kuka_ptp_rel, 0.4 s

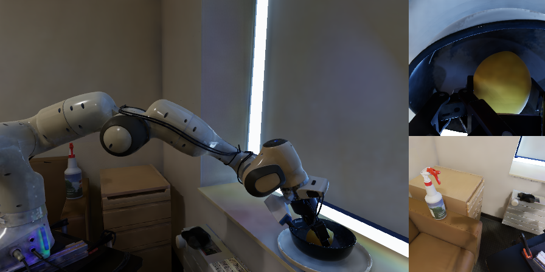R joints -67 70 7 -54 -5 151 -1, 411 -795 94, 26 -39 -88, 88 47 6, 65. Camera -398 -782 516, 89 43 -14, 43 -90 0

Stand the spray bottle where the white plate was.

PTP_REL {A1 -1.16, A2 -6.76, A3 0.63, A4 -9.14, A5 -0.98, A6 2.28, A7 0.50}
GRIP(69.1)
